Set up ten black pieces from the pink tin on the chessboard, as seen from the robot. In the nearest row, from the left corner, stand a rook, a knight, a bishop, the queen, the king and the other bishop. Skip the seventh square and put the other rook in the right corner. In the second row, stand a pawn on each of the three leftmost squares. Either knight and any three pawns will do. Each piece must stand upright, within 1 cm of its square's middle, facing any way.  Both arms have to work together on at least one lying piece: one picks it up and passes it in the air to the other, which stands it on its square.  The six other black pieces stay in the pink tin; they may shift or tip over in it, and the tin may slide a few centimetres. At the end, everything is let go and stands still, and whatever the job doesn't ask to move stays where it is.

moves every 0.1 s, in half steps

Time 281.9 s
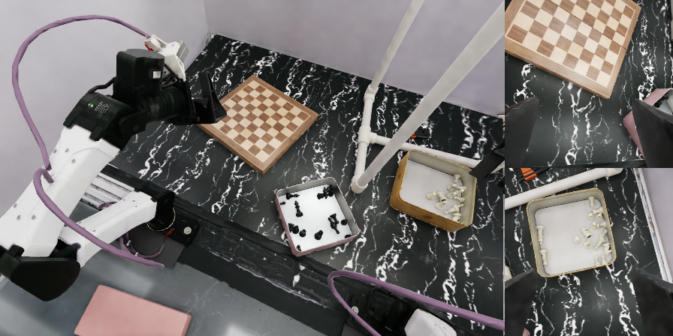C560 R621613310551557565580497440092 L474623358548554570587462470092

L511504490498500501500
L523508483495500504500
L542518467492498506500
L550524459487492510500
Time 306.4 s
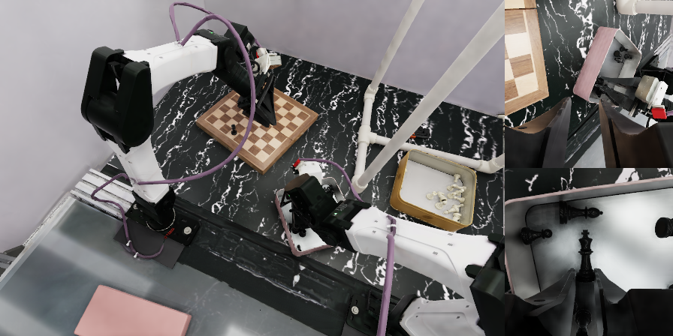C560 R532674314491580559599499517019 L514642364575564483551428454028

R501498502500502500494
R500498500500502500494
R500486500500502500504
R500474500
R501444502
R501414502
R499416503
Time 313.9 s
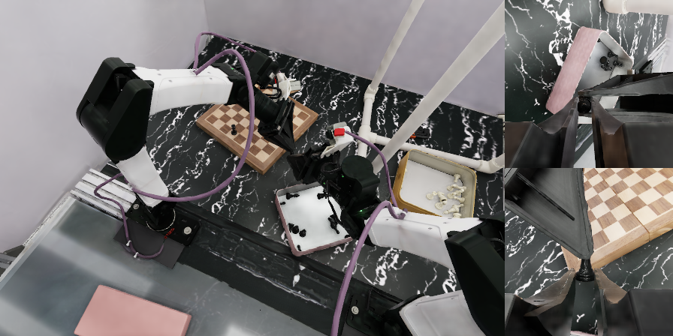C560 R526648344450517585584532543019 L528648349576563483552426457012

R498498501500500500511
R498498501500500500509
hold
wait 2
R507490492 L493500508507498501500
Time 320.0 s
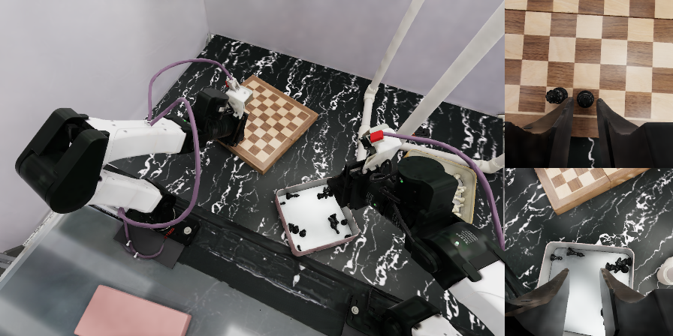C560 R546630318462545581592509539030 L492664374550560563578500437023

R576494456486518480500 L498502496
R584496457487522482500 L500500500
R597492453487528482500
R579484461491522486500
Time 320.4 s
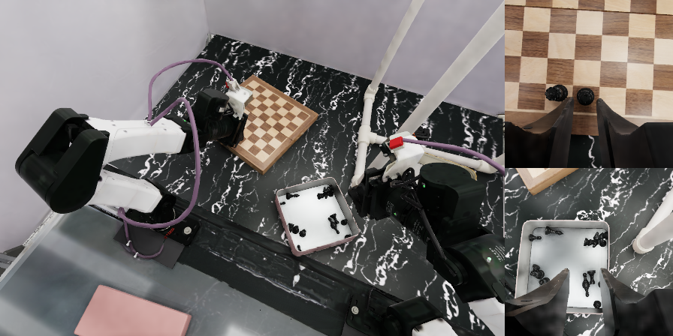C560 R557630312473552581595504530030 L491665374550560562578500437023

R579484466492526488500 L503484503505500496500
R585492469490532489500 L504470505507500492500
R589494472491534491500 L504460505511500490500
R596490478494540492500 L508434498510502493500
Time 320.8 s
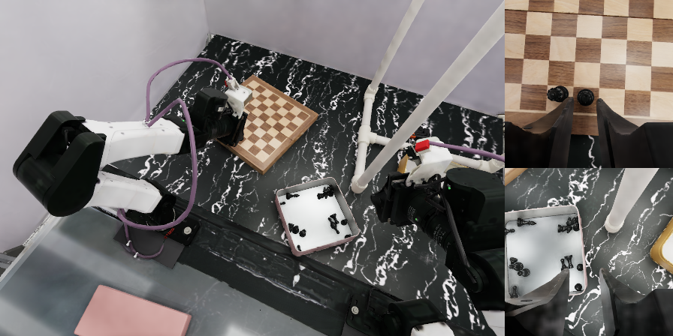C560 R569630309486556581599501516030 L491662374551558563578500437023

R594486485497542495500 L512414492506504499500
R581486489500536496500 L513416490503506503500
R584484492501540497500 L531434472501516513500
R589482492504542498500 L539470447497524526500
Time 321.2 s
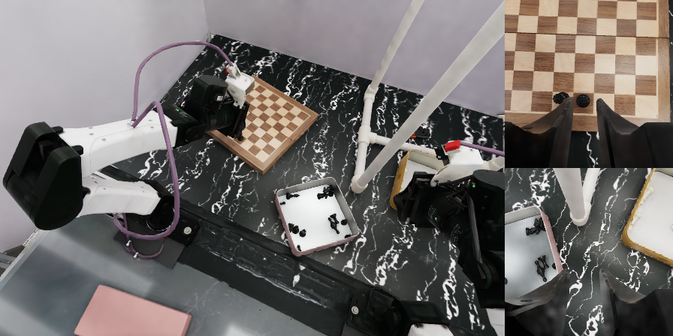C560 R581630308503558582600500496030 L494652372552557563576503435023

R572482493504536500500 L534496445493522528500
R576474493510538502500 L535502442493524532493
R578468497513540505500 L534502445494522534493
R564470499513532505500 L529496458497518528495
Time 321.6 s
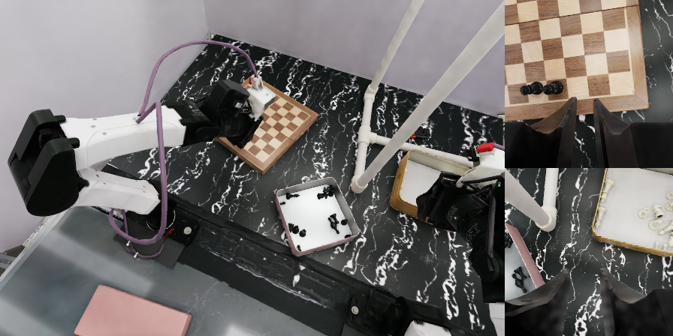C560 R592630307517557580598500479030 L499653364551567554566510426016

R568460504521534508500 L536494450497522528500
R567450511528534509500 L535496446497522532500
R552454513526528508500 L528492461497518526500
R560448514531528510500 L536492450497522528500
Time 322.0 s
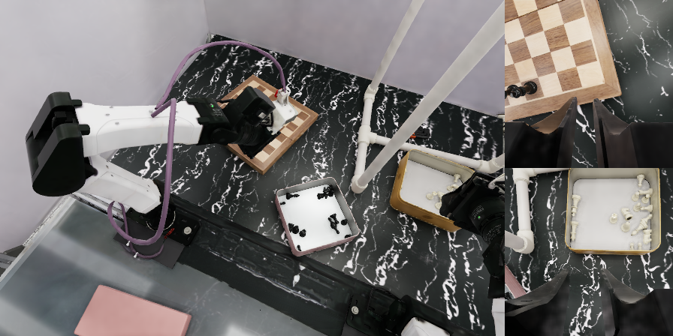C560 R604627306532552579591505460030 L507654355547577544551517416016

R561444518535528510500 L533496447497522532500
R553448515531524510500 L526494457499518527500
R533458514525514506500 L537496446496524530500
R509470514517504503500 L531498444495524533500
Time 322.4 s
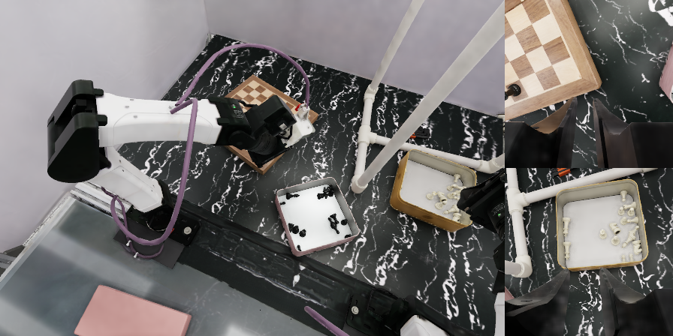C560 R612623307540545580586512451030 L512655347540584537538522410016

R501474511512500503500 L542496434496528539500
R500478509510500502500 L549498420493534543500
R501480506508502503500 L540500420494534545500
R503482505507502501500 L535500424492532545500
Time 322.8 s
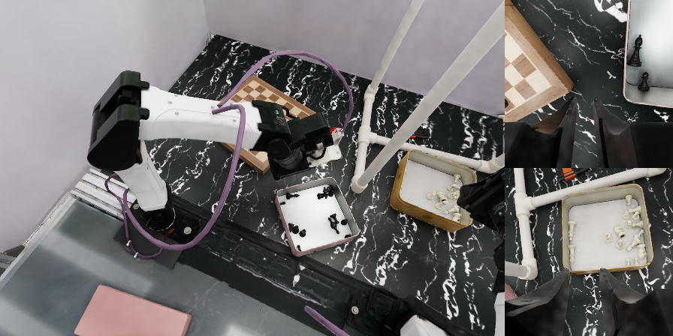C560 R611622308538543582586514452030 L523655336529591528517524404016

R503484503506502499500 L533500423493532547500
R503486501 L532500421493534547500
R503490501 L531510428492532545500
R502492499 L523518441493528543500
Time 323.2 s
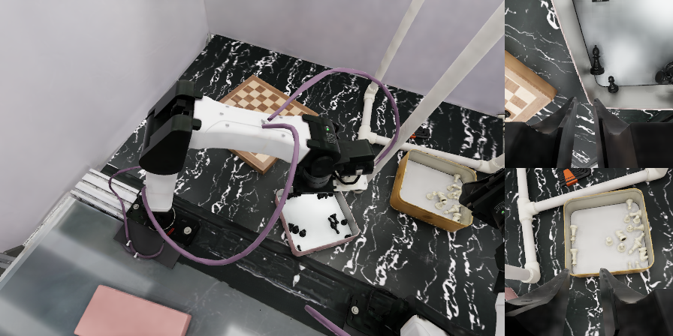C560 R611620308539542582586515452030 L531657326517596523498524403016

L514518458492522535500
L503520479494514525500
L499516494496508515500
L500514500495506509500
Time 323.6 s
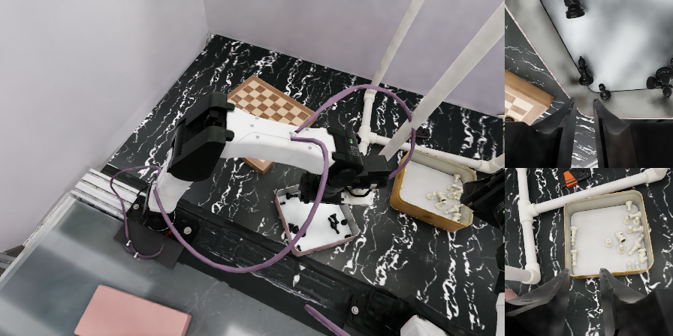C560 R612620309539541582586515452030 L535662323505598521487522403016

L507512501495504504500
L509512500
L514510502
L517508503
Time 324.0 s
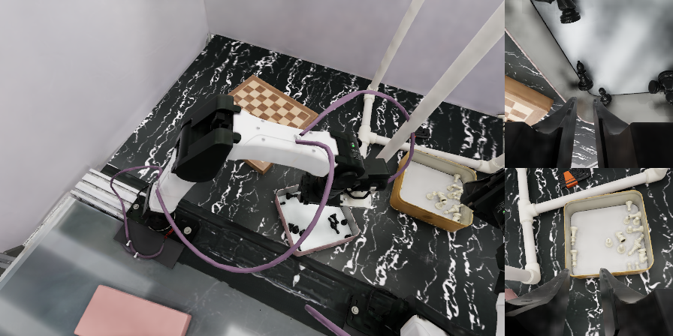C560 R612620309539541582586515452030 L535664323503598521485521403016

L518508505
L518508505
L517504503
L513500500
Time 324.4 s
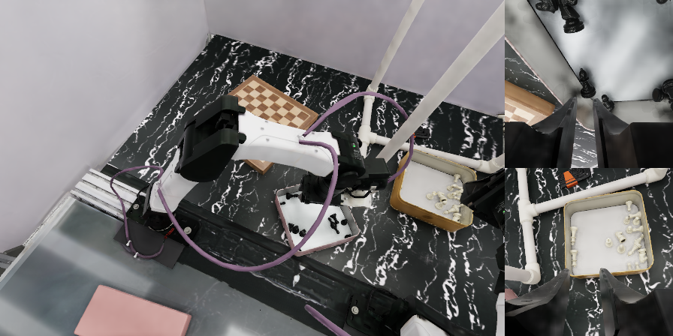C560 R612620309539541582586515451030 L536666325503598521485521403016

L513498499
L510494498
L510494498
L510494498
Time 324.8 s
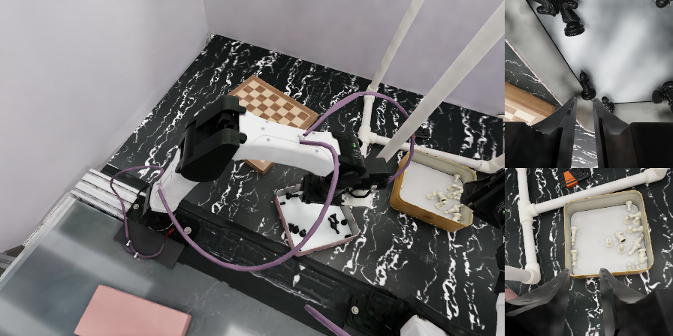C560 R612620309539541582586515451030 L537666325504598520485521403016

L507496497
hold
hold
hold
